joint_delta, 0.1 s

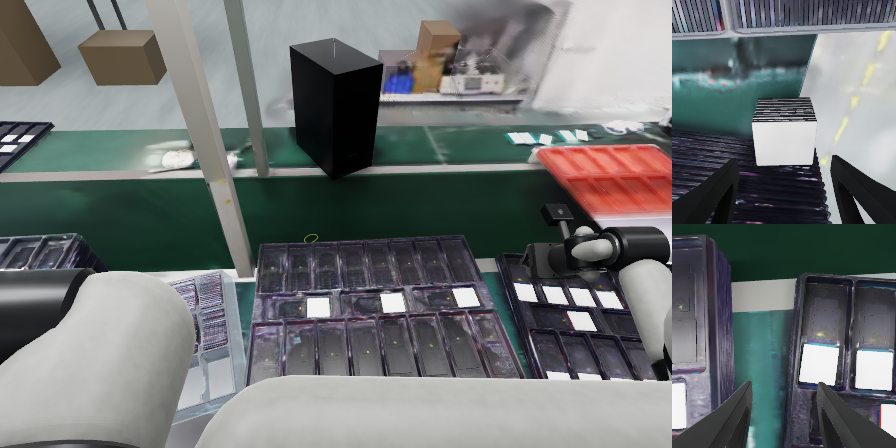R joints 12 37 18 -118 31 69 -8, 491 -373 90, 52 1 -85, 1 -100 -1, 41. L joints 11 105 -33 -101 6 3 -27, 229 545 19, -2 9 -100, -96 -29 -1, 58. Torso joints 720. Base. Camera 62 56 656, 69 -1 -73, 1 -100 2

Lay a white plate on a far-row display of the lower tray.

R500500500500500500500501 L504493503504497500498501 B500500500
